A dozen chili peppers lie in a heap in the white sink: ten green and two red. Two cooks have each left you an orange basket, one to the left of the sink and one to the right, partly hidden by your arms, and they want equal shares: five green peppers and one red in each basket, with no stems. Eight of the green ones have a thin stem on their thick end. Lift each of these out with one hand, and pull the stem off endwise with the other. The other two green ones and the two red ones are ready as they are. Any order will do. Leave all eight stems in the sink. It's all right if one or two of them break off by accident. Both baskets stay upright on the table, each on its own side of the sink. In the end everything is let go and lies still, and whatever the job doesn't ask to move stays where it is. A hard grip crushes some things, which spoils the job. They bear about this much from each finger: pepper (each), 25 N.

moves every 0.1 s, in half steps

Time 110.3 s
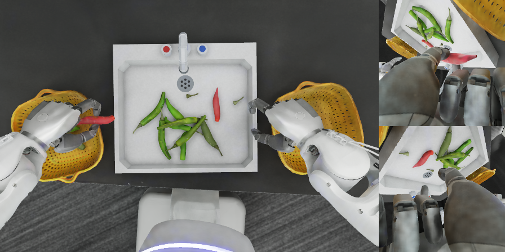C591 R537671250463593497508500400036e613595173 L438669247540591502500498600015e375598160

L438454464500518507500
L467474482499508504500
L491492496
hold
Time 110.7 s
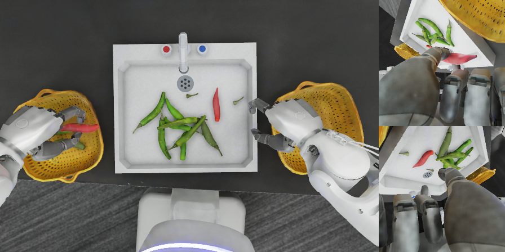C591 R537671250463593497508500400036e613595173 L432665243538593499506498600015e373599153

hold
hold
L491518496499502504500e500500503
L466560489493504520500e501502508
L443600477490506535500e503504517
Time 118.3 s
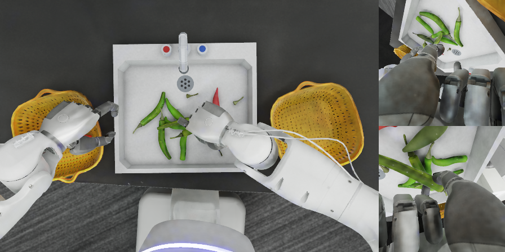C591 R500689246479598496560509421014e590608195 L449671245537593498509499600036e377599166

R538456551498532496500
R538456551498532496500
R537458548497532498500
R536460547497532498500
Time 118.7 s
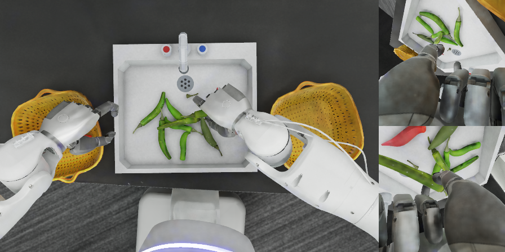C591 R509680257481598499539506408014e594604194 L449671245537593498509499600036e377599166

R519478525498518499500
R504494505
hold
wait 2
L515504510502500501500e507502515
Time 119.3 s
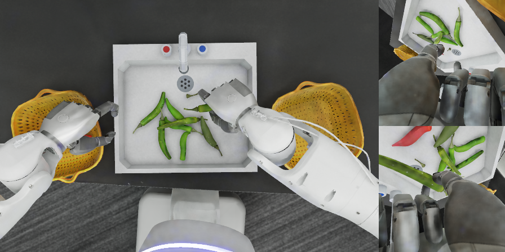C591 R510678259481598499535506406014e594603193 L449671246537593498509498600036e378599168

L556512535506498502500e525510552
L614520550511496498500e549526590
L667524544510494490500e572548606
L689524522503490482500e585568598
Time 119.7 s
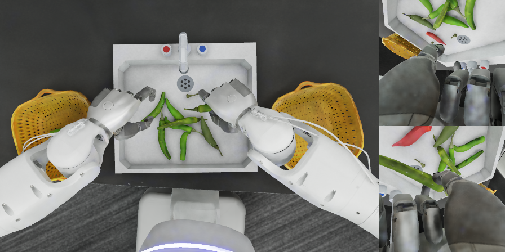C591 R510678259481598499535506406014e594603193 L476675255541591506504491600036e388606184

L676518503498490479500e582572574
L612512493495492482500e556550539
L543506494497496493500e522520513
L507500500
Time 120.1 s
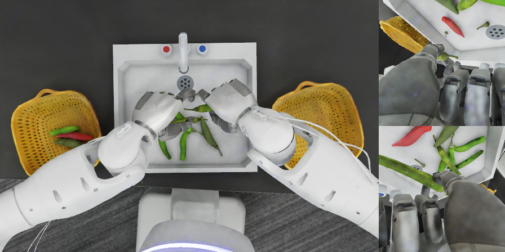C591 R510678259481598499535506406014e594603193 L496677255549587507498493600036e398615193

hold
hold
hold
L500504500500500500477
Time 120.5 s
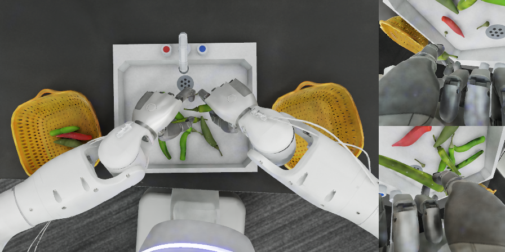C591 R510678259481598499535506406014e594603193 L496677255549587507498493600030e398615193

L500508500500500500477
L502508501500500500491
L503504500
L501502498501502498492
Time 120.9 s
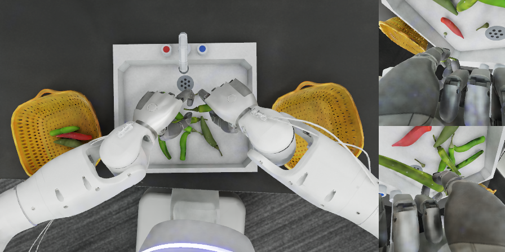C591 R510678259481598499535506406014e594603193 L496678255549587507498493600010e399615193

L500500500500500500492
hold
L499500502500500500505
L500500500500500500505
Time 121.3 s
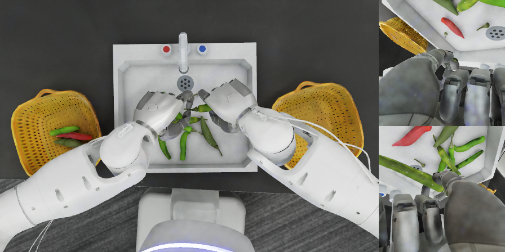C591 R510678259481598499535506406014e594603193 L496678255549587507498493600002e399615193

L500500500500500500505
L497500500
L494500501500500500505
L493500500500500500505
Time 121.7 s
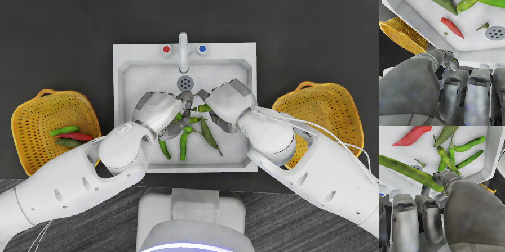C591 R510678259481598499535506406014e594603193 L496678255549587507498493600002e399615193

L493500500
R503502500 L493500500e496484502
R504502501 L494498498e498484503
R507500500 L493496500500500500505
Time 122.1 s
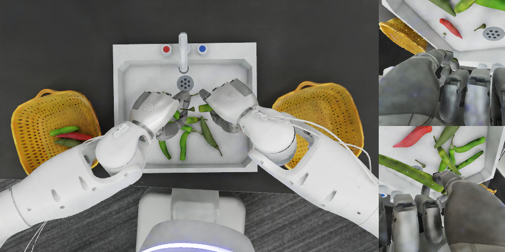C591 R511678259481598499534506406014e595603193 L494678255549587507498493600002e398613193

R507500500 L493500500500500500505
R506502502 L494500498
R506500502 L494498498
hold
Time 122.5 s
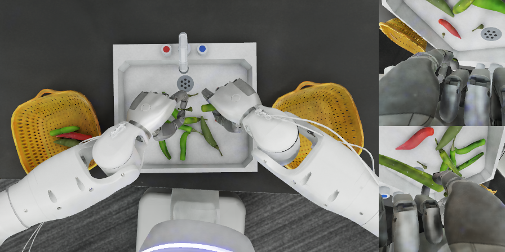C591 R512679259481598499534506406014e596603192 L493678255549587507498493600002e397613192

hold
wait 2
R513504499499500502500e507504493
R550510498495506507500e531514470
R603518496493514510500e558524438
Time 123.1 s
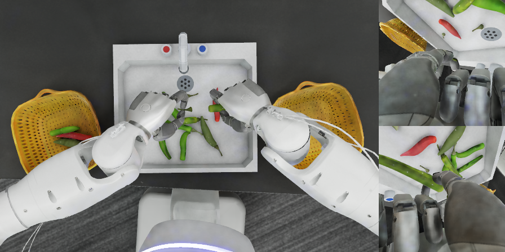C591 R520680259478598498532505405014e600605187 L493678255549587507498493600002e397613192

R650526488494518508500e572522411
R685528473494520505500e574510393
R697522459496520499500e568496389
R686516450496518492500e553482396
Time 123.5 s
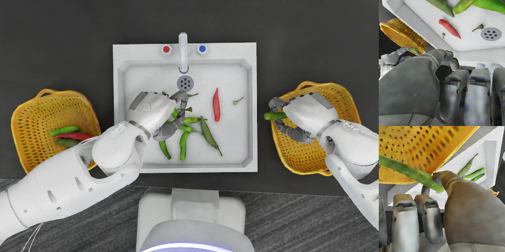C591 R558685252476597498518502402014e614607167 L493678255549587507498493600002e397613192

R649508451496512492500e536476420
R594500466497506493500e520480450
R535500488e507492483
R505502496
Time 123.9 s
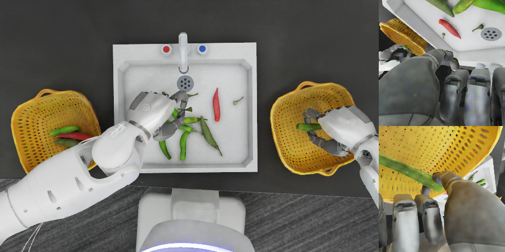C591 R575685246479598497514500401014e618603157 L493678255549587507498493600002e397612192

hold
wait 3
L464526514503502517500e499494502
L376578545507508553500e496476502
L301596566508508579500e493464503
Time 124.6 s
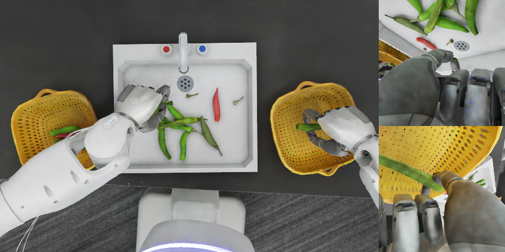C591 R575685246479598497514500401014e618603157 L474689261523597508504490599002e396610192

L328562551506504565500e494470501
L425522521501500527500e497488500
L488502504
hold
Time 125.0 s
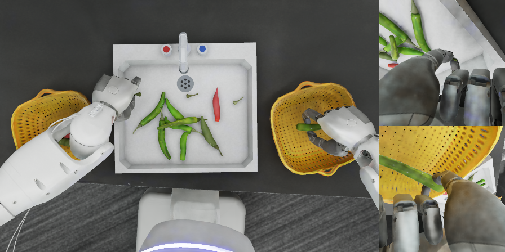C591 R575685246479598497514500401014e618603157 L458694266503599509507490599002e396607192

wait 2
R500512500 L502506501
R500522500 L502510501
R499528502 L502512501
R499528502 L500512500
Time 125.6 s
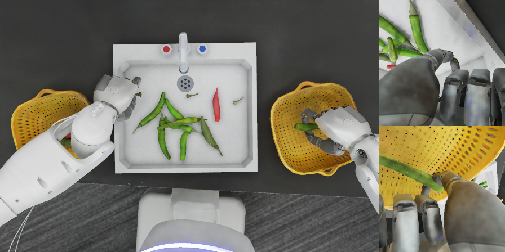C591 R575690247479598497514500401014e618605158 L458696266503600509507491599002e396608192

R498528499 L500512500
R500528500 L500512500
R500528500 L503510500
R498528499 L502510501
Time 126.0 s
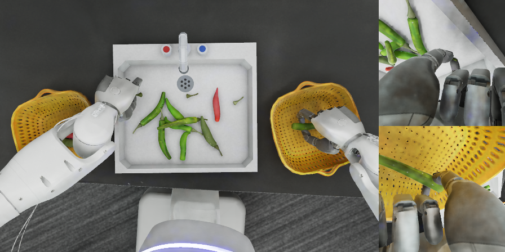C591 R575696247479598497514500401014e617608160 L458698266503600509507491599002e397609193

R498528499 L500512500
R497528500 L500512500
R497528500 L502512501
R498526499 L502512501
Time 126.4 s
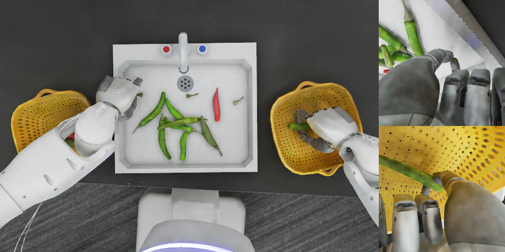C591 R575702247479598497514500401014e615611162 L458701266503600509507491599002e398610193

R500526500 L503512500
R500528500 L501512498
R498516499500500500524 L500506500500502500536
R498504499500500500524 L502502501500502500536
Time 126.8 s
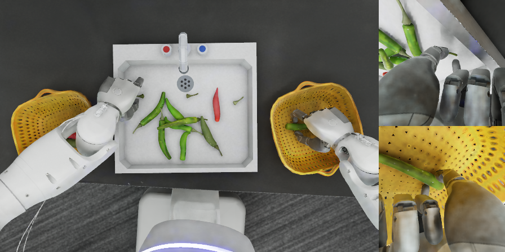C591 R575706246479598497514500401030e614613163 L458702266504600509507491599026e398611194

R499500502500500500511 L502500501502500501517
hold
hold
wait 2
R490468500500500503500 L496468492497500493500
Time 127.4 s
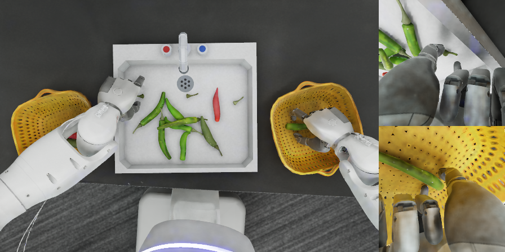C591 R574705246479598497514500401036e614612163 L458701265504599509507491599035e397610192

R477436501499502504500 L491436481496502488500
R457424506499504509500 L478424465494502481500
R435426506500504514500 L472426449491502474500
R428430506500506514500 L467428443492502473500
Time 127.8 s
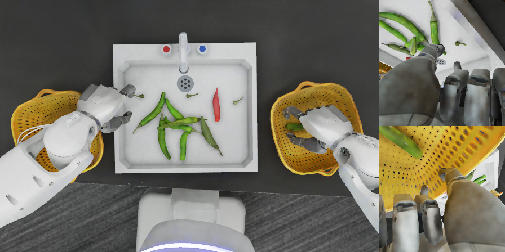C591 R563689247471596497511500401036e616608161 L454686256520598504509494599035e386604182

R427432507498506513500 L468430441492502473500
R434438507499504512500 L471438448490502476500
R439444506499504512500 L473446454490502479500
R466470503498502506500 L484470474496500488500
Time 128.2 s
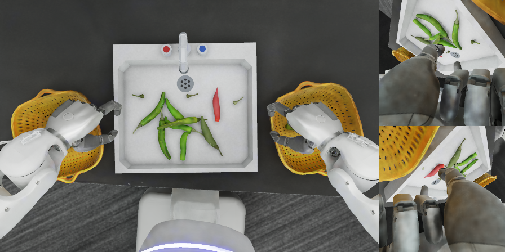C591 R550677249463593497508500400036e616607162 L449674246536593497510499599035e377602167

R493492500 L493492495
hold
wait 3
L509506504e503502509
L534522514502498504500e516508533
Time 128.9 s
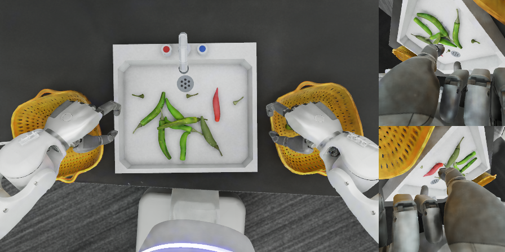C591 R549677249463593497508500400036e616607162 L451675247536593498509498600035e378603168

L567542520502496504500e531516561
L597558519503494502500e547528579
L620564510503492500500e563540585
L633564495498492496500e572548579
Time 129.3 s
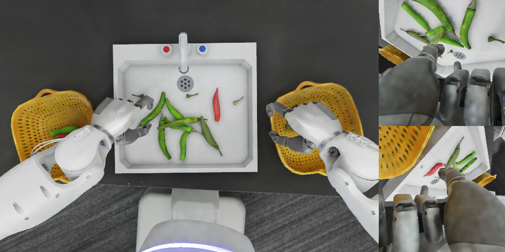C591 R549677249463593497508500400036e616607162 L472687250536593502503497600035e388609183

L626558483496490495500e572552565
L604544477496492495500e561544545
L567526481496494495500e539530525
L525508493e514510508
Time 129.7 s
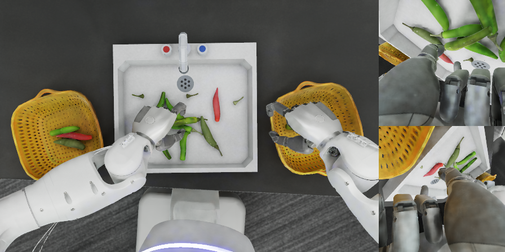C591 R549677249463593497508500400036e616607162 L490695246539592502497499600035e399617192

hold
hold
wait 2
L491502496500498500492
L482504495500496500492
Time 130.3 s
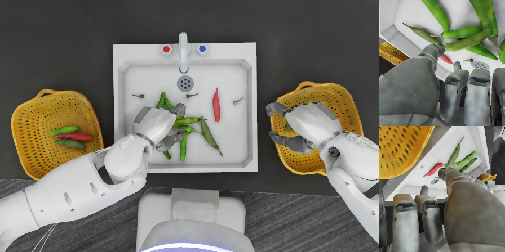C591 R549677249463593497508500400036e616607162 L489695246539592502496499600032e398617192

L476504496502494501500
L476504496
L476504496500496500500
L476502496500494500500
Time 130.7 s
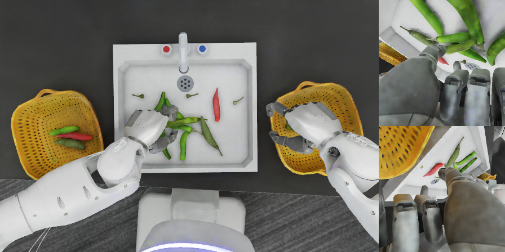C591 R549677249463593497508500400036e616607162 L484695245539592504493498600030e396616190

L485510497
L496516499e507494507
L501518498e511494512
L502516501
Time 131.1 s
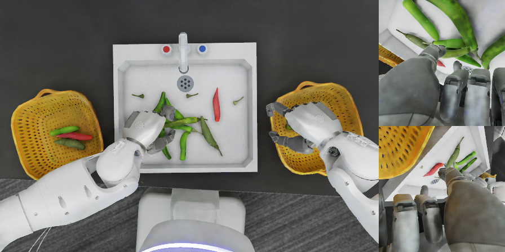C591 R549677249463593497508500400036e616607162 L483699245538592505491498600030e396616190

L500514500
L500512500
L500508500500500500480
L501504498500500500480
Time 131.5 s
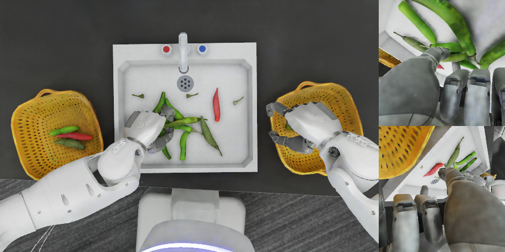C591 R549677249463593497508500400036e616607162 L483701245538592505491498600011e397617191

L501502498500500500495
hold
L499480502
L496460502501500498500
